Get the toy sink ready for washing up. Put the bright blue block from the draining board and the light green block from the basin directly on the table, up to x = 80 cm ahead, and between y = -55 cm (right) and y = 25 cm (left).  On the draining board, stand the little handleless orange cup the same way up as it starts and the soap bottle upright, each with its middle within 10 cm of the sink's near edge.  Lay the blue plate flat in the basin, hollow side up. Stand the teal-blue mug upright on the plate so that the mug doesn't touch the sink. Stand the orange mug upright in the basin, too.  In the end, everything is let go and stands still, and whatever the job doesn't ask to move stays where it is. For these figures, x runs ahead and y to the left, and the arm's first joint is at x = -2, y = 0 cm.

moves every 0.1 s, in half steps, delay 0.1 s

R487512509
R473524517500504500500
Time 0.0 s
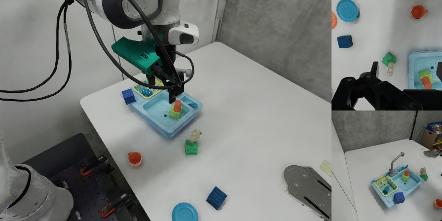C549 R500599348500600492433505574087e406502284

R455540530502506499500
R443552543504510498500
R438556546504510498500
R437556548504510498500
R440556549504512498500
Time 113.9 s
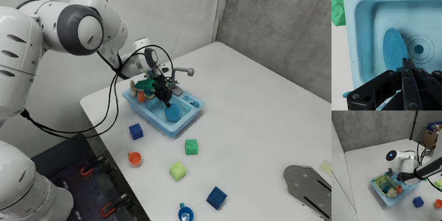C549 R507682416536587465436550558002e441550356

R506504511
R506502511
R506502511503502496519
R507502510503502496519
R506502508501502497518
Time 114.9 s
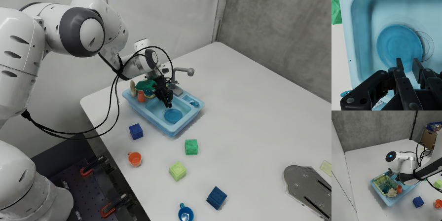C549 R508683417537586466437550559022e441551356

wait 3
R494486501
R488476506
R485464510
R480454510
R479440504501506502500
R481428499504512500500
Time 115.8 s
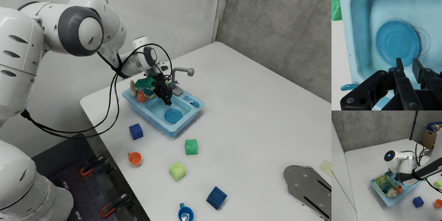C549 R507680420538586467437551559022e440550356

R487440462510522502505
R489456427514530502505
R489474404515532503500
R491488392518532504505
R489494388522532504505
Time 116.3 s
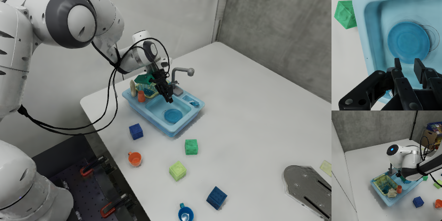C549 R509673415538587467448549569027e439543353

R487496389523532506500
R485494388523534506505
R482492388523534506505
R482492392523534506500
R482492392525534505505
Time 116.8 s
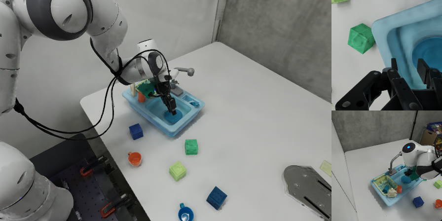C549 R512674396533589470463542583037e441535346

R483492394525536505505
R482490397522534504500
R482490397522536504505
R483490398522536504505
R484490400523536506500
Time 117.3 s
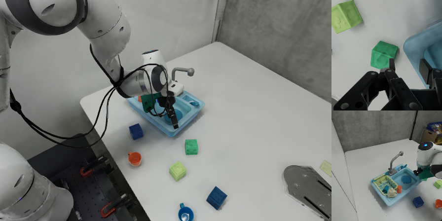C549 R514675378528592473482532593045e443528339

R484490400523536506505
R486490399522536504505
R486490404522536504500
R486490404522536504505
R487490405522536504505
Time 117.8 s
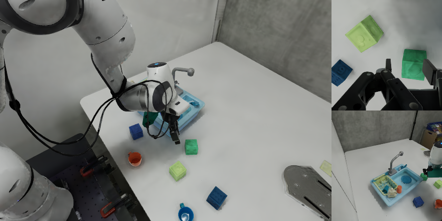C549 R517676360522595478503522597052e446524332

R488490407521536505500
R490490406521536505505
R490490406520536503505
R491488410520536503500
R490488408520536503506
